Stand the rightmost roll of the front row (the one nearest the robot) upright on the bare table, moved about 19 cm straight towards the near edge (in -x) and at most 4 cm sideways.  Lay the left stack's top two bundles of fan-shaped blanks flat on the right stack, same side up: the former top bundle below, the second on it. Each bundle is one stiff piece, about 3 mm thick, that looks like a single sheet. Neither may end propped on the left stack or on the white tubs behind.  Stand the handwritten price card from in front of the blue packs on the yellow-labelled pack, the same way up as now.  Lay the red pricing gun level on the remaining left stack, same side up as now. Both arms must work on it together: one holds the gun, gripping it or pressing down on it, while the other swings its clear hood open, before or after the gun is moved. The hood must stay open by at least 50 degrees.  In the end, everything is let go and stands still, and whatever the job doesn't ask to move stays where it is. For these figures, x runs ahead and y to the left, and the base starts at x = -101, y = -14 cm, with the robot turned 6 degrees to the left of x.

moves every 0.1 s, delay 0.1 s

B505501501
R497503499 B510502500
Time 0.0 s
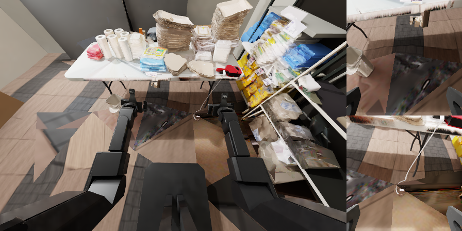C559 R571633346510553584599486497100e575608228 L438631351494554584599514499099e430608234

R497503499 B515503500
R497503499 B519504500
R497502499 B520505499
R497502499 B521505499
R497501499 B521505499
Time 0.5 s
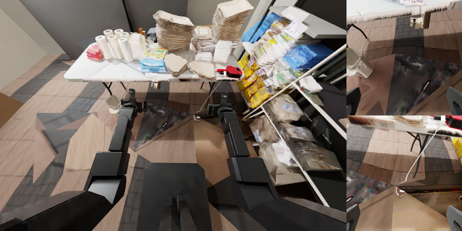C560 R571635344511553584599486496100e574611226 L438633350494554584599514498099e429610232

R498501499 B521505499
B521505499
B520505499
B520505499
B520505499
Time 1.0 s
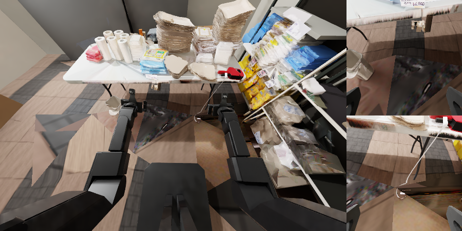C559 R576631351511553584599486496100e579606233 L442629356494554584599514499099e434606239

B520505499
B521505499
B521506499
B521506499
B521506499
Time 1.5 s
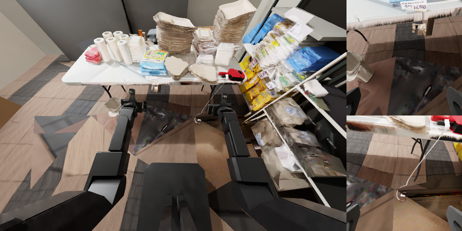C560 R575630348510553584599486497100e579605230 L441628353493554584599514499099e434605235

B521505499
B521505498
B520505498
B520505499
B520505499
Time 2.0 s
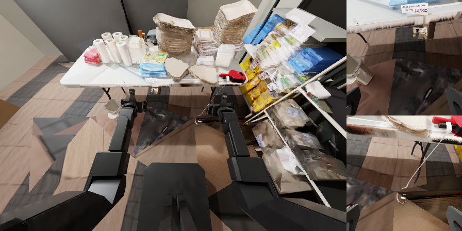C560 R576631348510553584599486497100e580606230 L442629352493554584599514499099e435606235

B520505499
B521505499
B521505499
B521505499
B521505499
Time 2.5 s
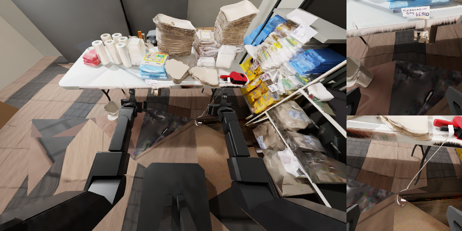C560 R574632346510553584599486498100e579607228 L441630350493554584599514500099e434607232

B520505498
B520506498
B520506498
B520506499
B521505499
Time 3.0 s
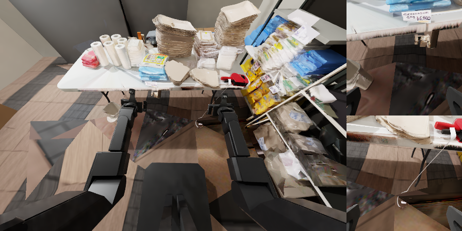C559 R574631354509553584599486498100e579607236 L440629357492554584599514500099e434606239

B521505499
B521505499
B521505499
B521505499
B520505499
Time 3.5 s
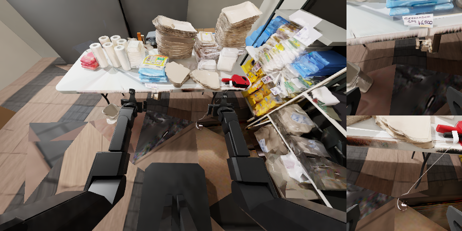C560 R576631346510553584599486497100e579606228 L443629351494554584599514499099e434606234

B520505499
B520505499
B520505499
B521505498
B521505498
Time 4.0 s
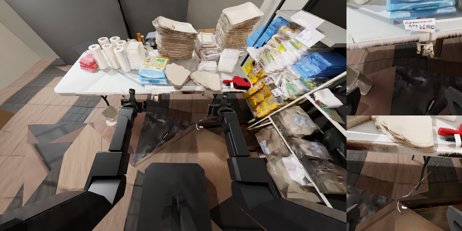C560 R574630348510553584599486497100e579605231 L441628352493554584599514500099e434605235

B521506498
B521506499
B520506499
B520505499
B520505499
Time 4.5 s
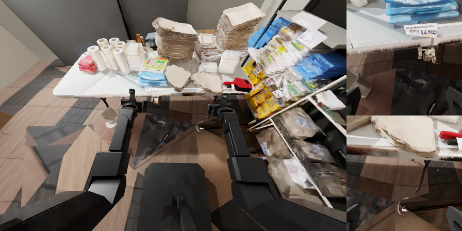C559 R573631351510553584599486497100e577606233 L440628355493554584599514499099e433605238

B521505499
B521505499
B521505498
B521505498
B520505499
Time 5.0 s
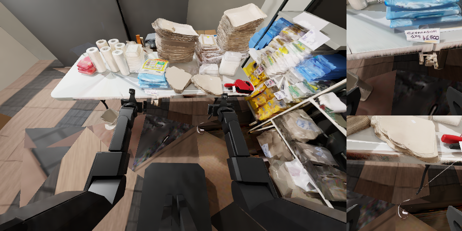C559 R575627345510553584599486497100e579602227 L442625349493554584599514499099e434602232

B520505499
B520505499
B520505499
B521506499
B521506499
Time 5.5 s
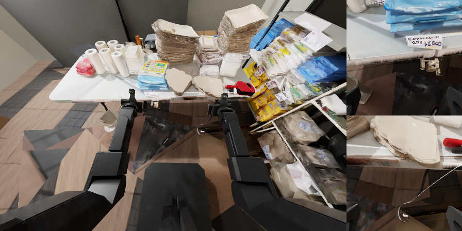C560 R575636347510553584599486497100e578611229 L441634352493554584599514499099e434611234

B521506498
B521505498
B521505499
B520505499
B520505499
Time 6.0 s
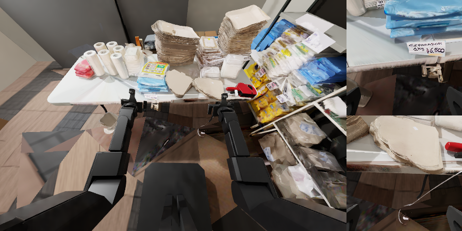C559 R574630352510553584599486498100e578605234 L440627356493554584599514500099e433604238

B520505499
B520505499
B521505499
B521505498
B521505498
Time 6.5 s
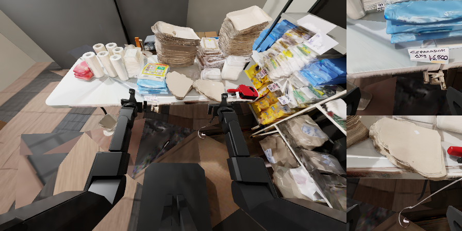C560 R576632348509553584599486498100e580607231 L442630352493554584599514500099e436607234

B521506499
B520506499
B520506499
B520505499
B520505499
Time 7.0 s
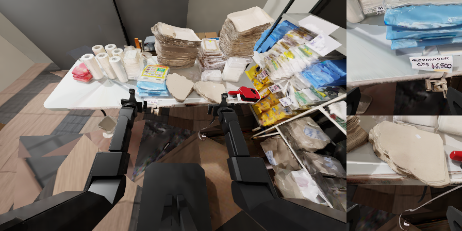C560 R571632351511553584599486496100e574607233 L437630356494554584599514499099e429607239

B521505499
B521505498
B521505498
B521505499
B521505499
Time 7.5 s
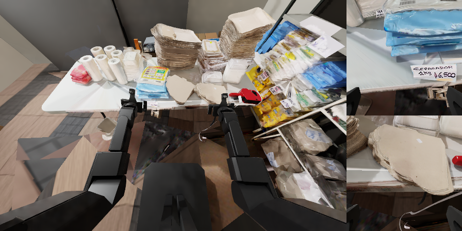C560 R574629350510553584599486497100e578604232 L440627354493554584599514500099e433604236

B520505499
B520505499
B520506499
B520506499
B521506498
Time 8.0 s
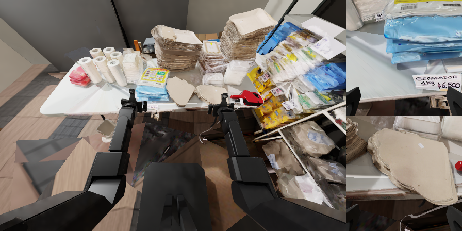C559 R572629350511553584599486496100e574604233 L438627356494554584599514498099e430604239

B521505498
B521505499
B521505499
B520505499
B520505498
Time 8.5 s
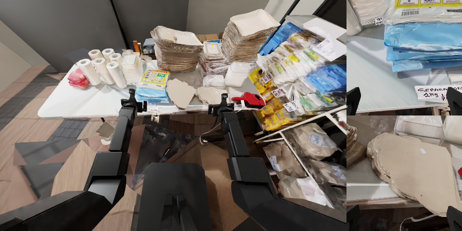C560 R572630348511553584599486496100e575606230 L439628354494554584599514498099e430605236

B520505498
B520505499
B521505499
B521506499
B521506499
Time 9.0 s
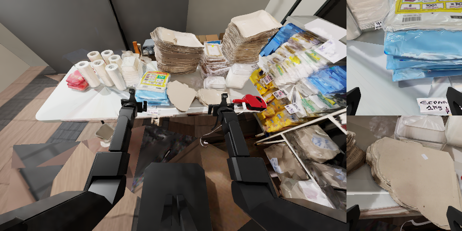C560 R578635348510553584599486497100e581610231 L445632354494554584599514499099e437610236

B521506499
B521505499
B520505498
B520505499
B520505499
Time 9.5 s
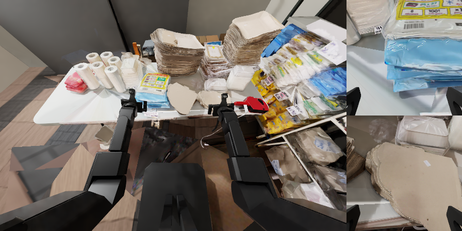C560 R575633348511553584599486496100e578608231 L441630354494554584599514499099e433608236

B520505499
B521505498
B521505498
B521505499
B521506499
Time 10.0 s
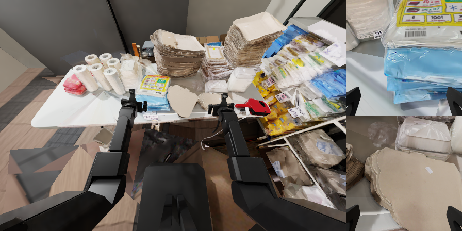C560 R576633348511553584599486496100e579608230 L442631354494554584599514498099e434608236

B520506499
B520506499
B520505499
B520505498
B521505498
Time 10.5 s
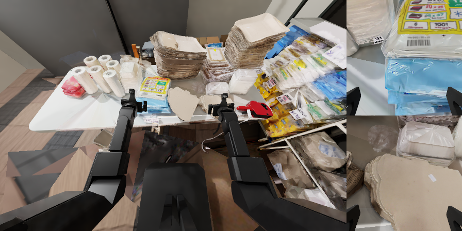C560 R577635346511553584599486496100e580611228 L443633352494554584599514499099e435610234

B521505499
B521505499
B521505499
B520505499
B520505499
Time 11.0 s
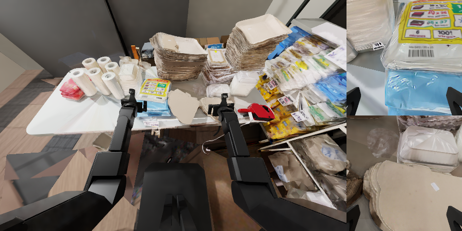C560 R570634349510553584599486498100e575609231 L437632353493554584599514500099e430609235

B520505499
B520506499
B520506498
B521506498
B521505499
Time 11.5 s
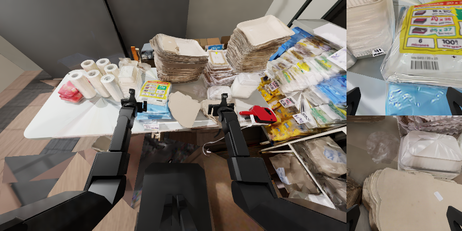C560 R573631349510553584599486497100e577606231 L440629354493554584599514499099e432606236

B521505499
B521505499
B520505498
B520505498
B520505499
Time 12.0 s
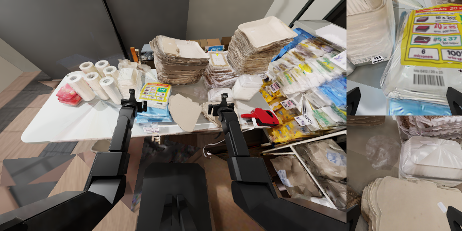C560 R573632348510553584599486497100e577607230 L440630353493554584599514499099e432607236

B515504499
B511503499
B506502500
hold
hold
